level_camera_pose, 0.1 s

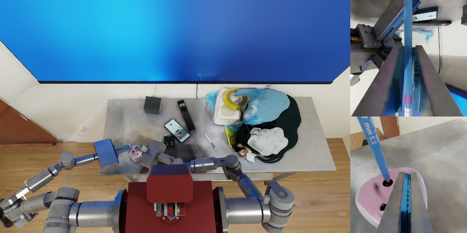R -201 1216 387, -75 52 41, 47 0 88, 0. L -239 1146 371, 85 34 39, -41 -2 91, 7. Camera 1311, 1 90 44, 100 -1 0
R450804347425552541547500588000 L440787343585534539459498591007

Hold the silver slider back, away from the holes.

L440788343585534539458499591002
